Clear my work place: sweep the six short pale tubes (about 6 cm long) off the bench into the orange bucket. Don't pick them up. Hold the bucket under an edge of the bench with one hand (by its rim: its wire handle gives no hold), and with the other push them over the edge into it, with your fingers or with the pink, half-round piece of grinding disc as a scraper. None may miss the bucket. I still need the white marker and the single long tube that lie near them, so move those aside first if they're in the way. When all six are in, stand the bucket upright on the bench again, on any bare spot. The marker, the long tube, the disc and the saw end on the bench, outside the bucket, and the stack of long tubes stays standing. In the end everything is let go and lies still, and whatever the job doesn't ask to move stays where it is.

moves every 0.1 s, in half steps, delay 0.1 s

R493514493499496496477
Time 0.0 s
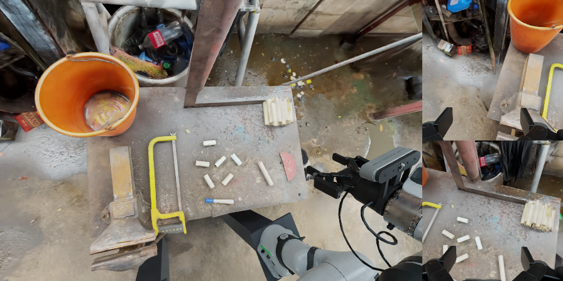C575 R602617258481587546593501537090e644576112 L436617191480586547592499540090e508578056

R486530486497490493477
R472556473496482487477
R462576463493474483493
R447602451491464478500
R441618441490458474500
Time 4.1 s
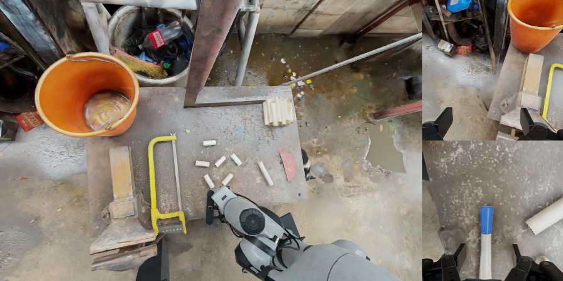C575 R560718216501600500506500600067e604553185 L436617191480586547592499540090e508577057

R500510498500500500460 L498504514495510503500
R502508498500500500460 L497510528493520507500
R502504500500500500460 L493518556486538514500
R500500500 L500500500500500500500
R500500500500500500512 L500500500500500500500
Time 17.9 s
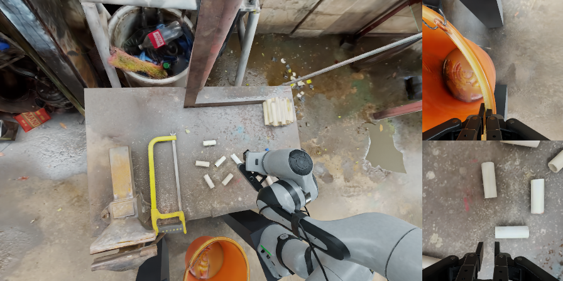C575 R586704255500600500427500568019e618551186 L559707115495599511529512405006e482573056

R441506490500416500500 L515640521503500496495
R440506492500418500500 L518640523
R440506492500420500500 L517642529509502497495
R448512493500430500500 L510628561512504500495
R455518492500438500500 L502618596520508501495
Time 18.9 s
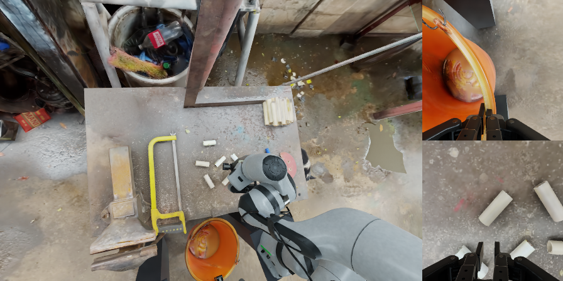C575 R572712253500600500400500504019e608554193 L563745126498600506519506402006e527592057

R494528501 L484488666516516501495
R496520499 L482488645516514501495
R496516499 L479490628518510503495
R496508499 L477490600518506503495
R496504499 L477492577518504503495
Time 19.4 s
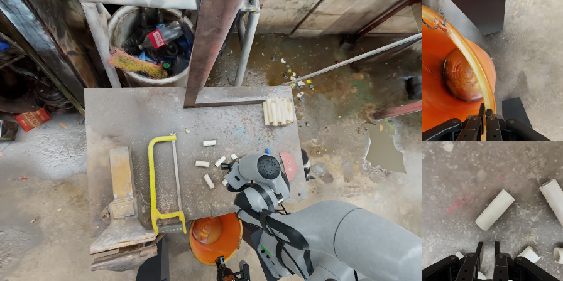C575 R572717253501600499400501504019e605556197 L564744143500600505511505401006e536596061

L477490563518502503495
L476490559518502503495
L474488559518500503495
L472488560519500505495
L472488556517500505495
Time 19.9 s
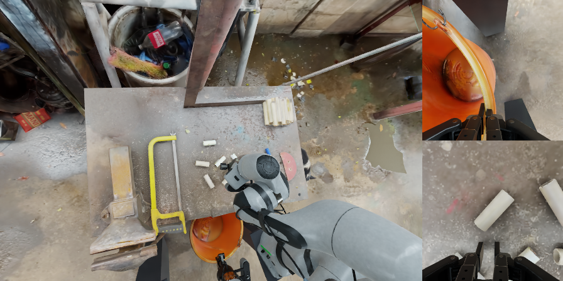C575 R571717253500600499400500503019e604556198 L565744145500600507510507401006e537599061

L474490544515500505495
R504498503 L479494527510500504495
R504498503 L484496511506500503495
L492498501
L497498495
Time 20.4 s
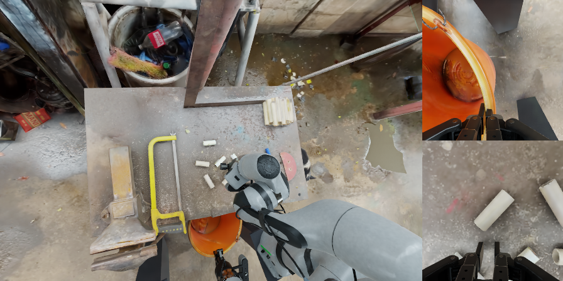C575 R571717253500600499400500503019e605556198 L561743151498599514508514401006e536603058

L499498496
L501498496
L501500496
L499500494
L499500494
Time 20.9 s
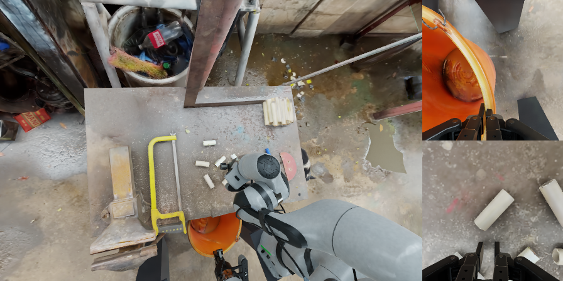C575 R571717253500600499400500503019e605556198 L561743151498599514509514401006e536603057

L499500494
R502496486502498500500 L499500494
R504496476 L499500494
R508494453502494498500 L499500494
R514492431502492498500 L499500494
R514488407500490498500 L499500494
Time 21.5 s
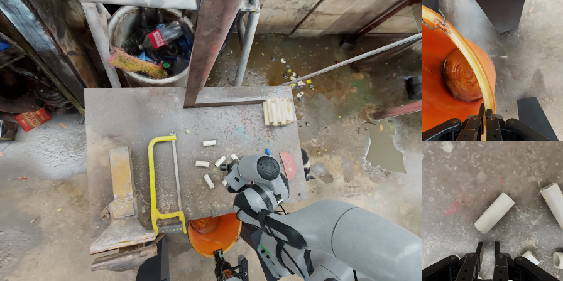C575 R572718250500600499400500500019e605556197 L561743151498599514509514401006e536603057

R510484392500490500500 L499500496
R503478385500502500500
R497478382500512500500
R489478383498522498500
R485478386496526497500
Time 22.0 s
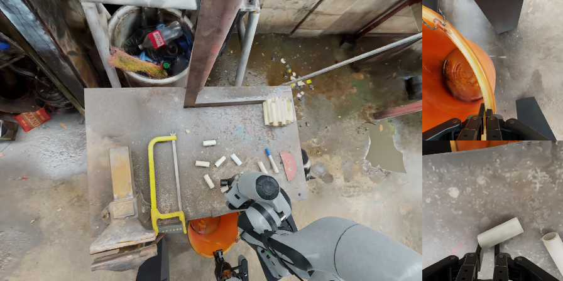C575 R571718232502600496400502502019e606554191 L561743151499599513510513401006e536602058

R480478389492524497500
R478478391491522494500
R473478394491520494500
R471480396491518492500
R471480396493516493500
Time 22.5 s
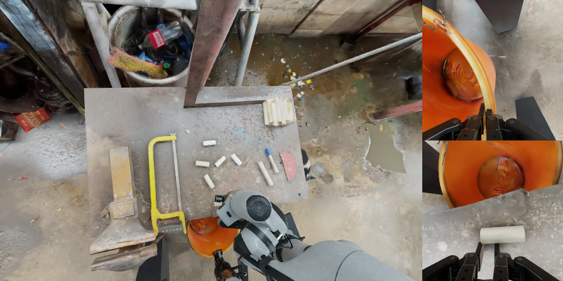C575 R565717214504599490401505513019e606552184 L561743151498599513510513401006e536602058

R470482398495514493500
R470478400499510496500
R469476404501508496500
R483450434502506498500
R498424465502506498500
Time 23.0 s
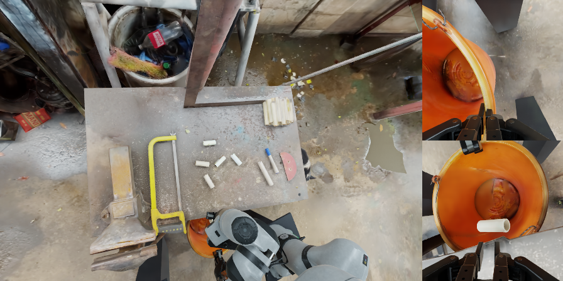C575 R557716197507599487402509517019e607551178 L561743151498599513510513401006e536602058

R518424525504508501508
R531432572508508503508
R547454619510510504507
R562474650510508502500
R570488666508506499500
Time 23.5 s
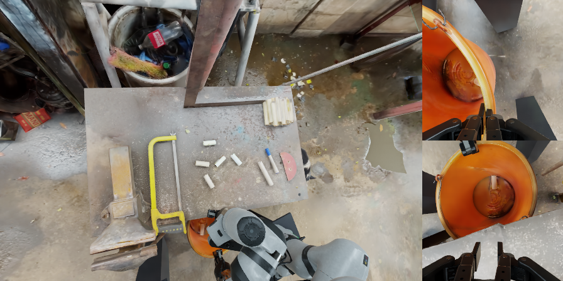C575 R560706210504599490403506522027e615549174 L561743151498599513509513401006e536602058

R562492675508504499500
R554498675508504499500
R550504677506504499500
R550512677504504499500
R549516681505502497500
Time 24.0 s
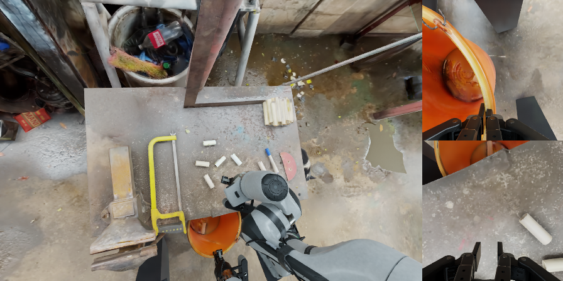C575 R570703243500600495404501527027e616551182 L561743151498599513509513401006e536602058

R549520679505502497500
R548520674505502497500
R541524653505502497500
R535526632
R522542589500502498500
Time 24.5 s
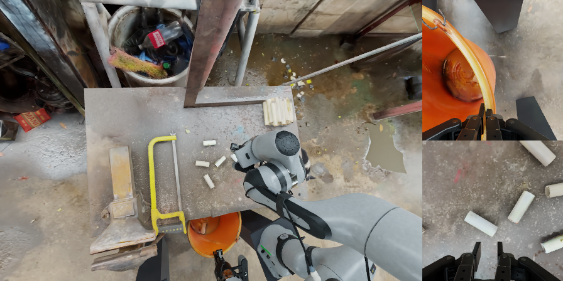C575 R579704274499600500404499529027e611555197 L561743151498599513509513401006e536602058

R511556553
R504558525
R500554512
R499544508
R499534508
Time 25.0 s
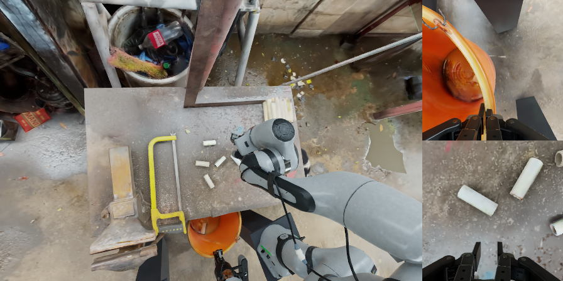C575 R580713279500600500404500529027e607559206 L561743151498599513509513401006e536602058

R499526508
R499522506
R499516506
R499512506
R501510506
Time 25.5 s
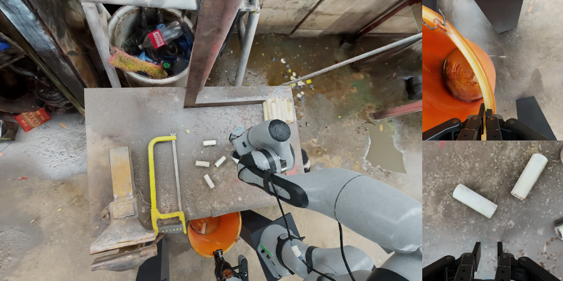C575 R580715279500600500404500529027e605561208 L561743151498599513509513401006e536602058

R501508506
R501508504
R500506502
hold
hold
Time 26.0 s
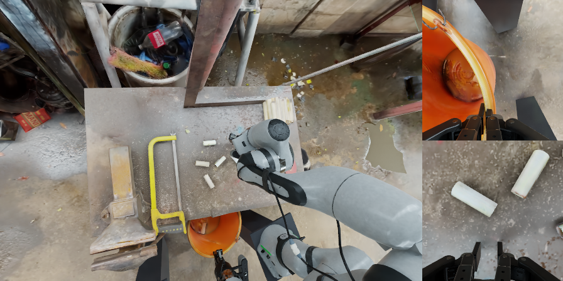C575 R580717280500600500404500529027e605562209 L561743151498599513509513401006e536602058

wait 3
R498496488500496500500
R496494477500494498500
R493494454500492498500
R493492432502492498500
R491490409502498498500
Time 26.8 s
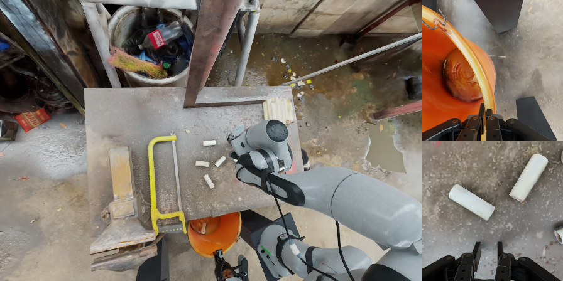C575 R579718278500600499404500527027e605562209 L561743151498599513509513401006e536602058

R490484391502504498500
R487476382502510498500
R500500500500500500500
R500500500
R508500526
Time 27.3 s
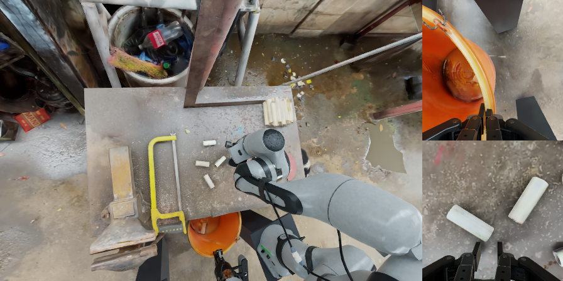C575 R577718274499600500403499526027e604561208 L561743151498599513509513401006e536602058

R511502520
R507504509
R502504500
R501502496
R501500496
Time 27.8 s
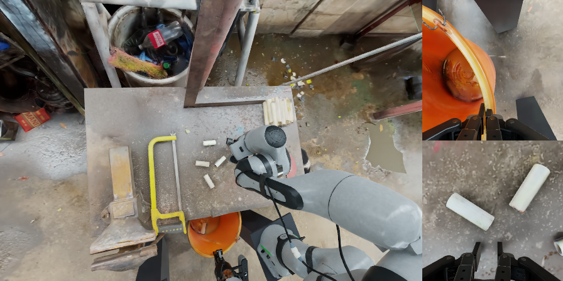C575 R578719277499600501403499526027e604562209 L561743151498599513509513401006e536602058

R503500496
hold
hold
hold
hold
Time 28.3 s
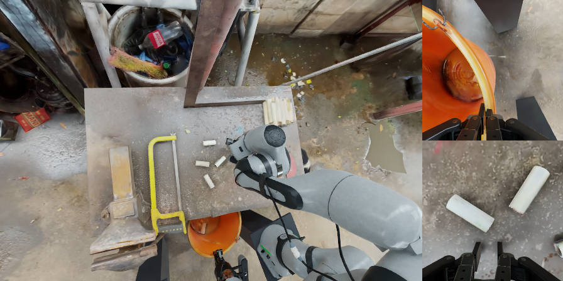C575 R578719276499600500403499526027e604562209 L561743151498599513509513401006e536602058

R504494501500502498508
R506488503500504498508
R507482505500506498508
R511476506502506498500
R510476504502506498500
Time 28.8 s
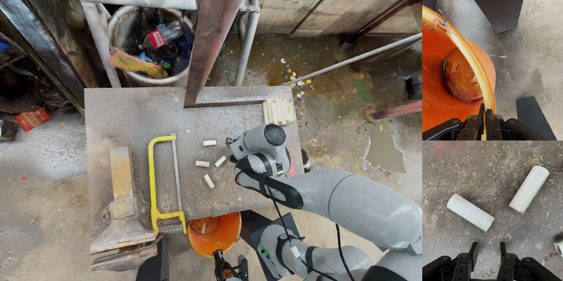C575 R578718277499600499403500526035e604562209 L561743151498599513509513401006e536602058

R508478499502506498500
R507480497
R505480497
R507480485
R509478473
R508480451
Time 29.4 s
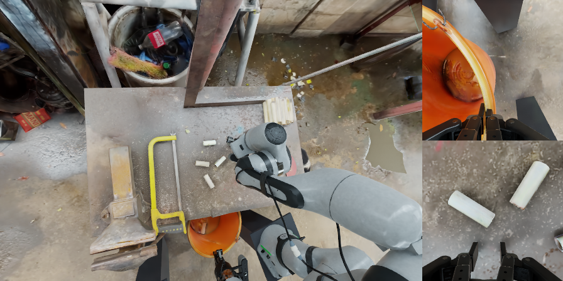C575 R579718277500600499404500527035e605561208 L561743151498599513509513401006e536602058

R508480428502506498500
R504480405502508500500
R495480394504512501500
R489480387506514501500
R485480386506516501500
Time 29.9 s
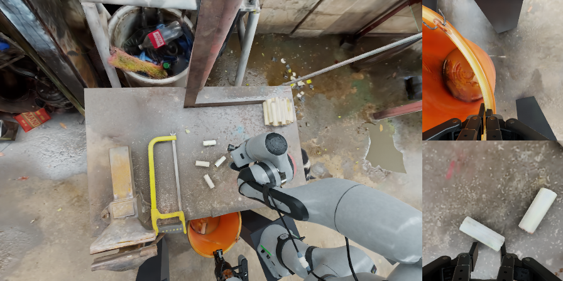C575 R579718264501600498405502532035e606559204 L561743151498599513509513401006e536602058

R483480386506516503500
R482480390506516503500
R480480391506514503500
R478480391504512503500
R475480392504510503500
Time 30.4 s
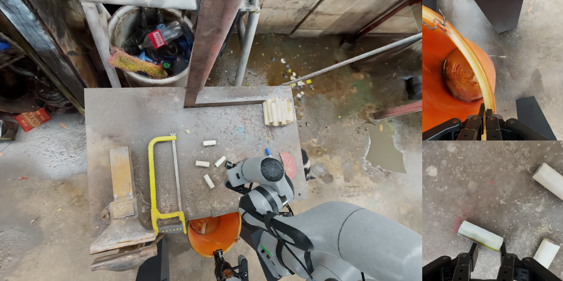C575 R576717246502600498408503539035e607555195 L561743151498599513509513401006e536602058

R473480392504508503500
R473480394502506502500
R473482394499506504500
R473482396498506502500
R473484396498508502500
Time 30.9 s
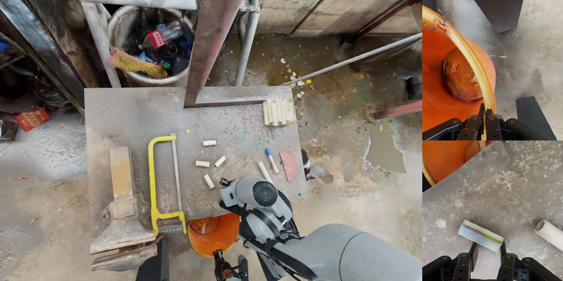C575 R570717228503600495409505541035e607553188 L561743151498599513509513401006e536602058

R471484394496510501500
R471484394494510499500
R473482396494510499500
R472482398494512497500
R472482400496510497500
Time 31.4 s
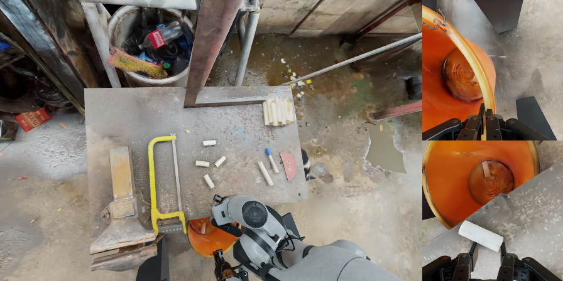C575 R564717211506599490411509544035e607552182 L561743151498599513509513401006e536602058

R472484400496510497500
R476468413498508500500
R482452426500506500500
R492434474502502502500
R500422514505500505500
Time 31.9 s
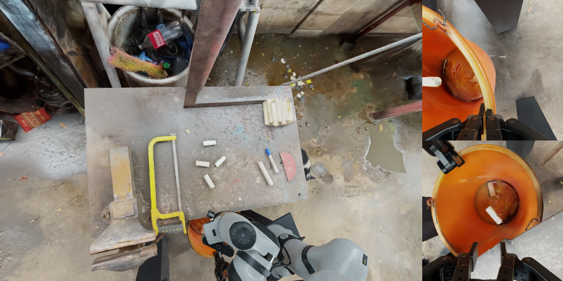C575 R558714196509599487412514545035e608551177 L561743151498599513509513401006e536602058

R504436572507492509492
R511454617509484510492
R517474655507478509492
R518490673505474507500
R513498679505472507500
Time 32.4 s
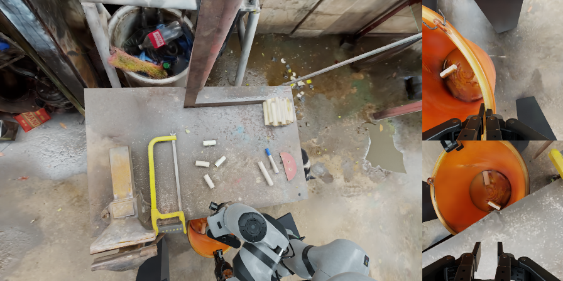C575 R560705216504600492407507537027e615550175 L561743151498599513509513401006e536602058

R508508680505472505500
R505516677506470503500
R502520679506470503500
R501520677506470503500
R499520674506470501500
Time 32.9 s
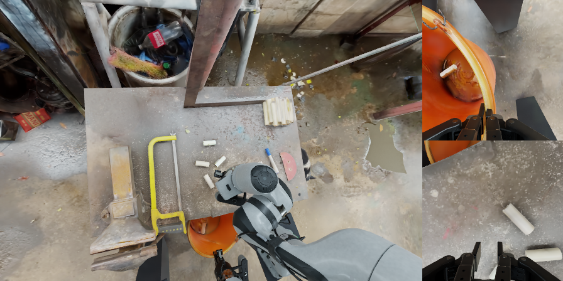C575 R562703249501600497402502519027e611552187 L561743151498599513509513401006e536602058

R499524652506474501500
R499530630504476501500
R498546585502484500500
R495558552500490500500
R492560525500494500500
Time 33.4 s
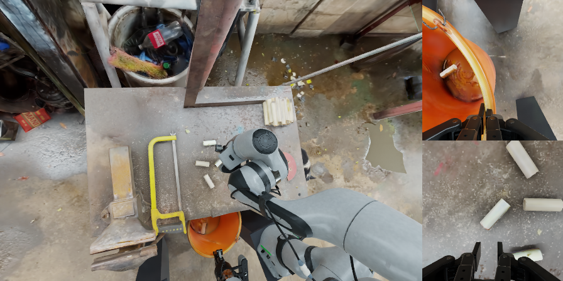C575 R564707271501600499400501507027e605557200 L561743151498599513509513401006e536602058

R488554512
R487544508
R487536506
R489528506
R489524506
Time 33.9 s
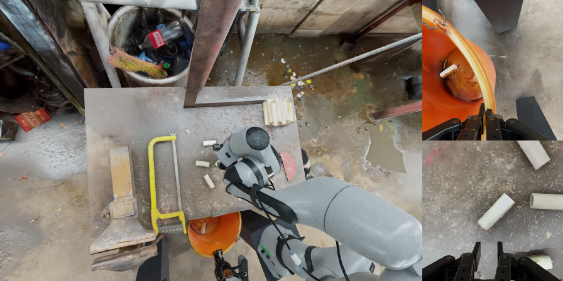C575 R564714272502600499400502506027e601561205 L561743151498599513509513401006e536602058

R489518506
R489514506e501508516
R489510506e502506514
R491510507
R494510509
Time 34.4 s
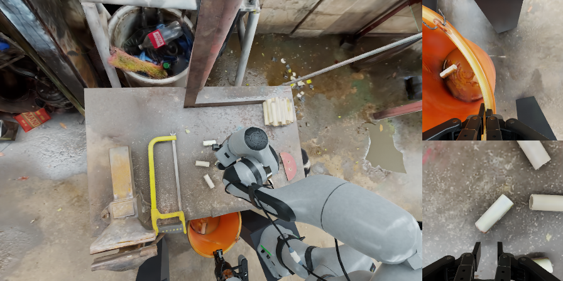C575 R563715272501600498400501506027e601562207 L561743151498599513509513401006e536602058

R495510507
R495510505
R495508503
R498504502
hold
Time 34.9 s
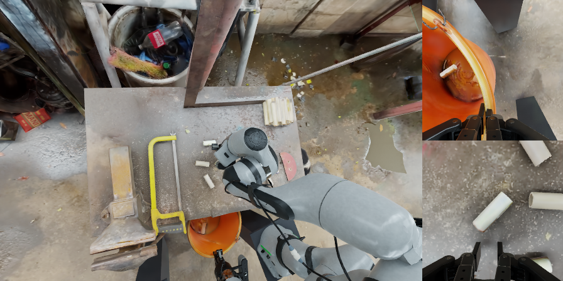C575 R562717273500600500400500505027e601562208 L561743151498599513509513401006e536602058

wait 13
R506494489
R510490479500498500500
R515486456500496500500
R523482437502494500500
R525480413502492500500
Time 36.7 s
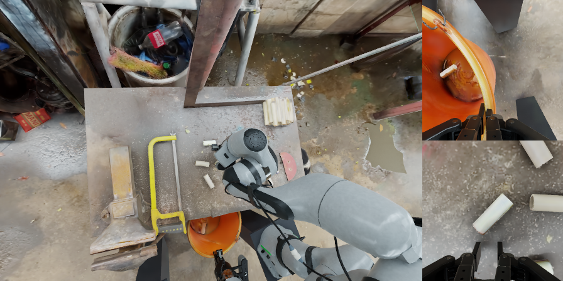C575 R563717270501600499400501504027e601562207 L561743151498599513509513401006e536602058

R523478398502490502500
R521480388502488502500
R517480385502486502500
R513482385502484500500
R511482388502484500500
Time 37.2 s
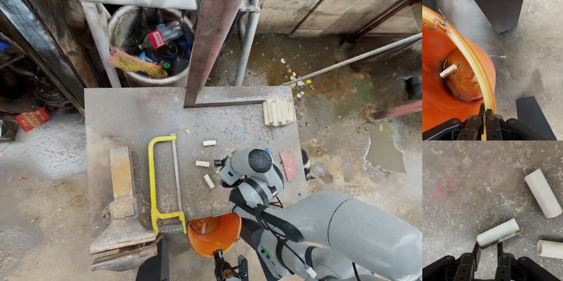C575 R566717253500600499400500497027e604557200 L561743151498599513509513401006e536602058

R506482390502482500500
R504482389500482500500
R504482391500484500500
R502482393500486502500
R501482395500490502500
